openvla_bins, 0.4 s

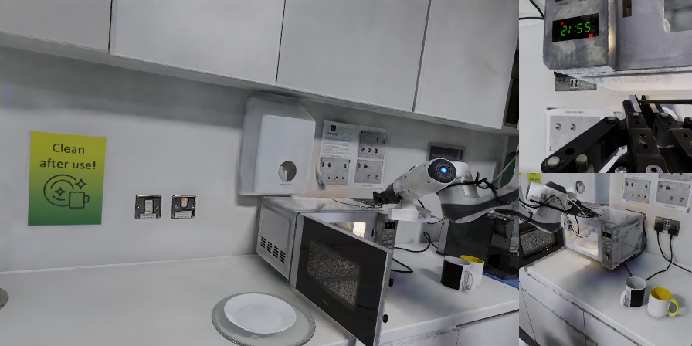R 435 107 1172, -15 33 93, -99 -9 -13, 8. Camera 474, 11 -99 -10

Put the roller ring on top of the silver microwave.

122 128 160 128 128 128 0
